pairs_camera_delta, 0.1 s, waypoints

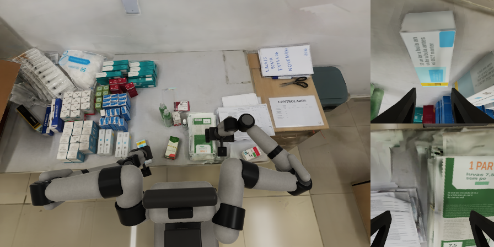R 164 82 1072, 0 40 92, -100 1 0, 89. L -227 149 1123, -13 -6 99, -95 28 -11, 39. Camera 1161, -1 -40 -91

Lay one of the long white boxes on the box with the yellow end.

L: position x=-51 y=-31 z=-21 rotation rx=-4.6 ry=+2.3 rz=+3.9 grip=-39
